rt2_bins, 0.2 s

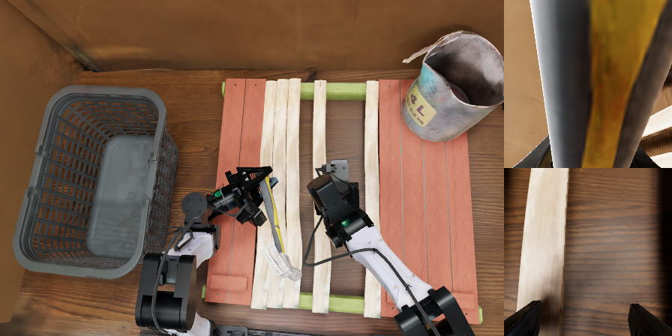R 386 -63 85, 57 0 -82, 4 -100 3, 55. L 386 94 193, 47 -88 4, -39 -25 -89, 38. Camera 156 7 1128, 26 13 -96, 4 -99 -13

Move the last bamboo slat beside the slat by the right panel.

0 126 133 126 127 137 128 115 128 128 128 128 127 128 255
